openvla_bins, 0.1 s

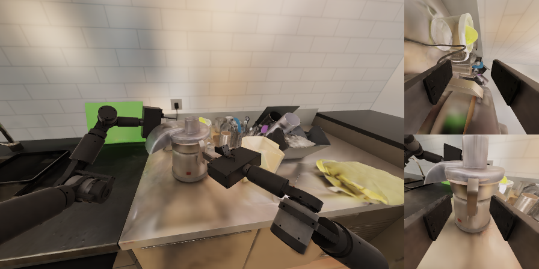R 36 71 507, -58 -20 79, 80 -29 52, 52. L -170 -65 749, 80 -3 60, 22 -92 -33, 53. Base. Head 11 29. Camera 529, 1 -88 -48

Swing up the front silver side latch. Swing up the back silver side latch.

131 127 125 128 128 128 255 124 126 127 128 128 128 254 128 128 128 128 128
